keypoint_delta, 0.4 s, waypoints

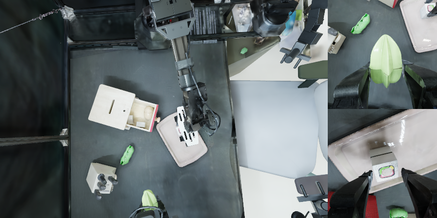R 70 761 2, -10 98 -17, 22 -14 -96, 44. L -43 605 -227, -18 82 55, 95 0 31, 43. Camera 810, 0 99 12, 100 0 0

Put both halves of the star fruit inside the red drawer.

R499471501501499494499499502 L500500500490500497510500503
